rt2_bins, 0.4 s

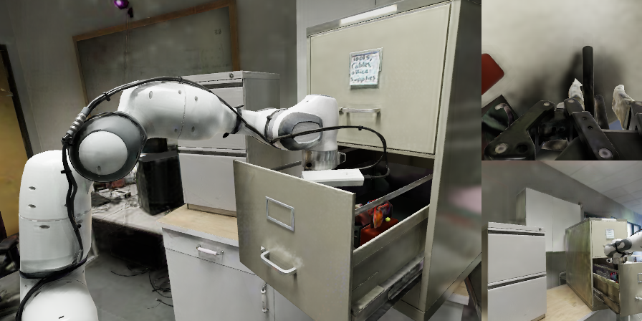R 501 -339 233, -4 2 -100, -53 85 3, 39. Camera -171 -562 602, 80 54 -24, 55 -83 -6

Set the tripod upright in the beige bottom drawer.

0 129 128 120 129 127 127 140
